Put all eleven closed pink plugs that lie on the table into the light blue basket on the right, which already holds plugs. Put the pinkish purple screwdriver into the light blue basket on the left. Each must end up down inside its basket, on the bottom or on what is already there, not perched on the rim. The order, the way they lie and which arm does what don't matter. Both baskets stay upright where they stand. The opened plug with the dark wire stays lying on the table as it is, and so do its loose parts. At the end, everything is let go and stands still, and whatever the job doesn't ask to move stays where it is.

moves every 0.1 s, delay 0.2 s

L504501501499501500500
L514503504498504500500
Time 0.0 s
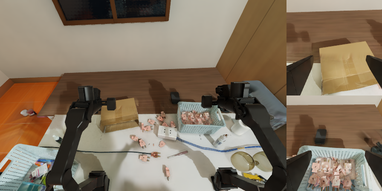C549 R594636359499563578600500502086 L439634359497561579600503501086

L530505508496509500500
L546508510494514501500
L560511509492518502500
L574514505491521502500
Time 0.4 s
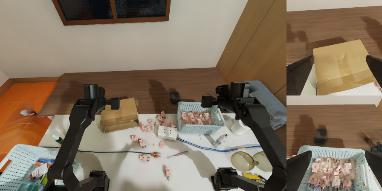C549 R594636359499563577600500502086 L447636361504564577600503493086

L585519498490524503500
L593522489489526505500
L600525478489527506500
L602527466490528507500
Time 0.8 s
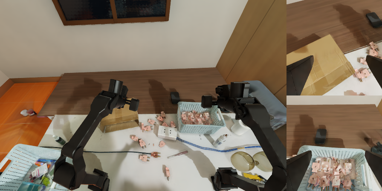C549 R594636359499563577600500502086 L478643363523574563593503463086

L599530453491528508500
L593532442491528509500
L585534433492527509500
L573533430493525509500
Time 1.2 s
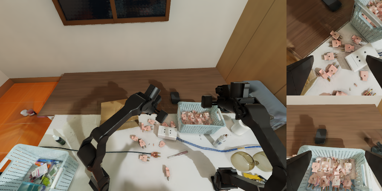C549 R594636359499563577600500502086 L519655350535585539571503430086

L561532429495523509500
L548527434496519508500
L536523442497516507500
L523517457498512505500
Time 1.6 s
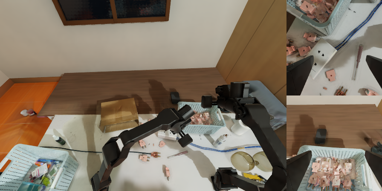C549 R594636359499563577600500502086 L548669322534592518543502410086

L512510475499507503500
L505503491
hold
hold
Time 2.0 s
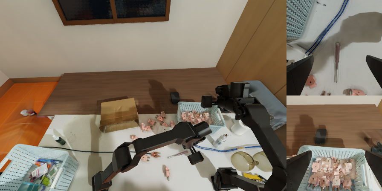C549 R594636359499563577600500502086 L557675308530595511530502405086

hold
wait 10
L501513500499500504500
L502542500496500513500
L501565500494500520500
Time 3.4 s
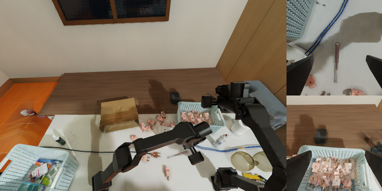C549 R594636359499563577600500502086 L557675308530595511530502405086

L498558499494500518500
L497528500497500509500
L500505500
L501498501
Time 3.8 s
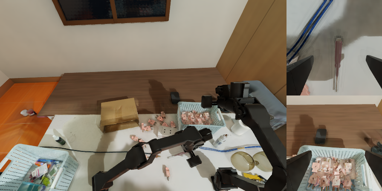C549 R594636359499563577600500502086 L557696307507600503530501405086

hold
hold
hold
L498501500500500500460
L497501499500500500460
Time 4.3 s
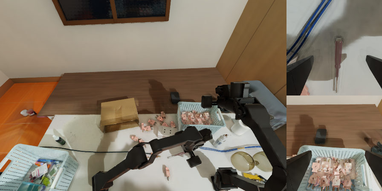C549 R594636359499563577600500502086 L557697307507600503530501404086

L496502499500501500460
L495502500500501500478
L495502499
L496501499
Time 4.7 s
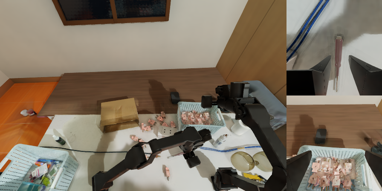C549 R594636359499563577600500502086 L556697307507600503529501404028

L496502499
L496503499500501500500
L496503500
L497504500
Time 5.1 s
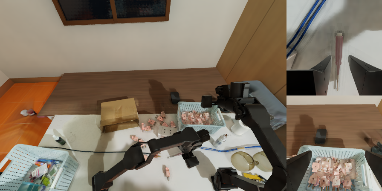C549 R594636359499563577600500502086 L554698307507600503528501404027

L496504499
L497504500
L499504499
L501504500
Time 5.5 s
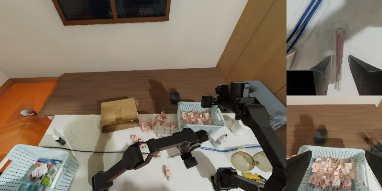C549 R594636359499563577600500502086 L553699307507600503528501404027

L500505500
L500505500
L500505500
L500504500
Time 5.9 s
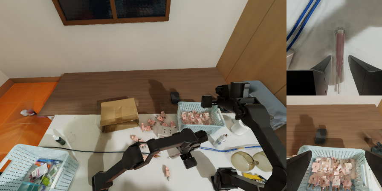C549 R594636359499563577600500502086 L553701307508600503528501404027

L500505500
L500506500
L500504501
L500504500
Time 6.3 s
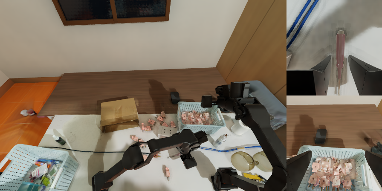C549 R594636359499563577600500502086 L553702307508600503528501404027

L499504500
L499506500
L500504500
L500505499
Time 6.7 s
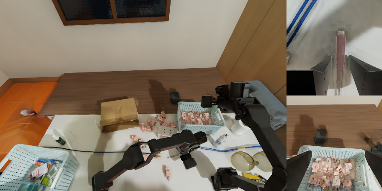C549 R594636359499563577600500502086 L553704307508600503528501404027

L500505500
L499506500
L500500500
L500500500
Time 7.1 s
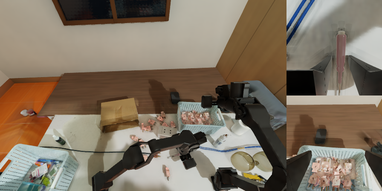C549 R594636359499563577600500502086 L553705307508600503527501404027

L500500499
hold
hold
L499500500500500500478
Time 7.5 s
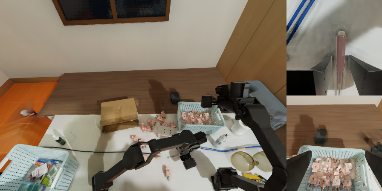C549 R594636359499563577600500502086 L553705307508600503527501404027

L499499500500500501478
L499499501500500501490
hold
L500499500
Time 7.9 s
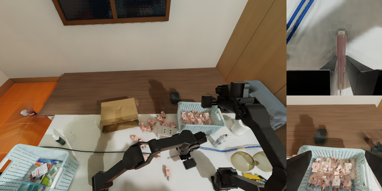C549 R594636359499563577600500502086 L553705307508600503527501404010

L501497499
L500493500
L499489499
L498479499
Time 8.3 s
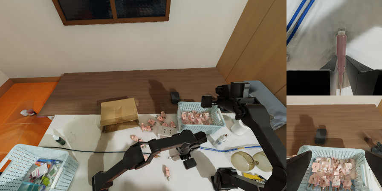C549 R594636359499563577600500502086 L553704307507600503527501404010

L498472499
L495467499500500499491
L492467499500500498491
L491469499502500495491
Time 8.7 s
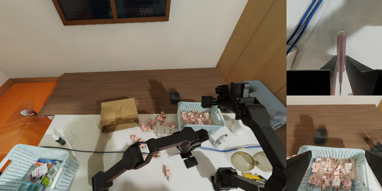C549 R594636359499563577600500502086 L552696306507600503527501404010

L490470499503500493491
L490475498503500493491
L492477499502500494491
L495488499501500497491
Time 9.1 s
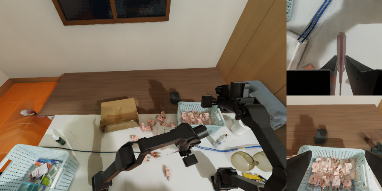C549 R594636359499563577600500502086 L549684306513599505527501404010

L498495500
hold
hold
hold
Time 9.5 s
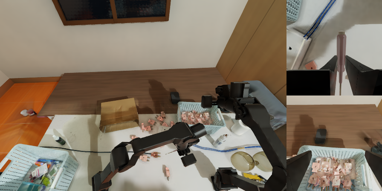C549 R594636359499563577600500502086 L547678306518598507528502404010

L500499502
L497499507500498500491
L492498516500496500491
L487497526501495500491
L482495534501494500491
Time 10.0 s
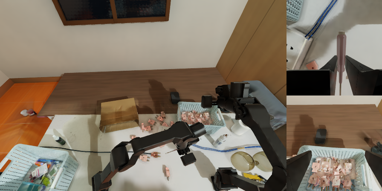C549 R594636359499563577600500502086 L547678308518598508529502404010

L476494540501493500491
L470492546501491500491
L463491550501489500491
L456490554502488500491
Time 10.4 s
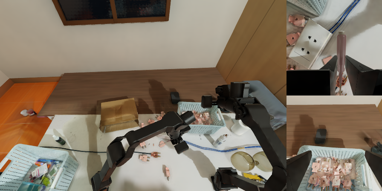C549 R594636359499563577600500502086 L538676322517598511538503408010

L448490555502487500491
L441490554502486500491
L433489552501485501491
L425488549502484501491
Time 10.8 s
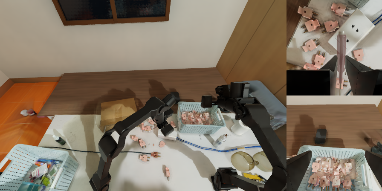C549 R594636359499563577600500502086 L522673340516598515551505414010

L419488543502484501491
L413488537502483501491
L407488530502482501491
L403487520502482502491
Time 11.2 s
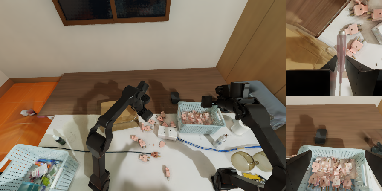C549 R594636359499563577600500502086 L487667361510597521571508430010

L402488510502482502491
L400488500501481502491
L401489490501480502491
L404488480501481503491
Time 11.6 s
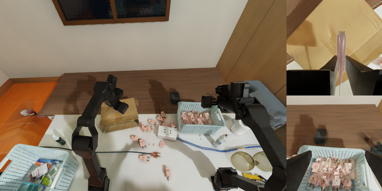C549 R594636359499563577600500502086 L448662367502597525586511450010

L409489471501481503491
L413489462500481503491
L419490455500481503491
L427490448500482503491
